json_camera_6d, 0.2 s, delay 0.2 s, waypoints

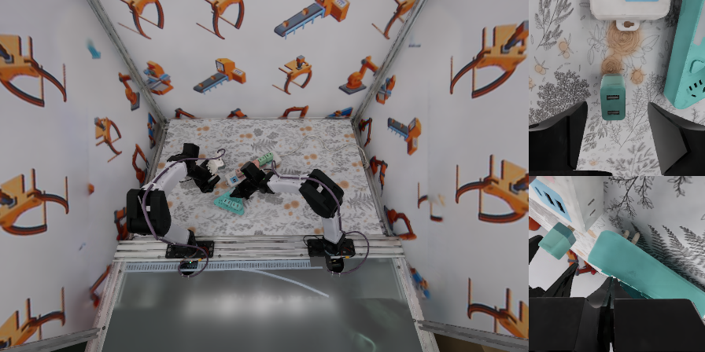R -147 86 970, -65 24 72, 52 83 19, 0. L -264 38 982, 37 25 89, 55 72 -43, 69. Camera 943, 1 -48 -87
{"right": {"position": [-0.147, 0.086, 0.970], "rotation": [0.558, -0.499, 0.663, 0.519, 0.833, 0.191], "gripper": 0.000}, "left": {"position": [-0.264, 0.038, 0.982], "rotation": [0.751, -0.647, -0.135, 0.545, 0.722, -0.426], "gripper": 0.069}}

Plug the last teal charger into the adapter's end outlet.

{"right": {"position": [-0.144, 0.091, 0.974], "rotation": [0.569, -0.498, 0.655, 0.535, 0.828, 0.165], "gripper": 0.000}, "left": {"position": [-0.264, 0.040, 0.995], "rotation": [0.749, -0.644, -0.156, 0.542, 0.731, -0.414], "gripper": 0.070}}
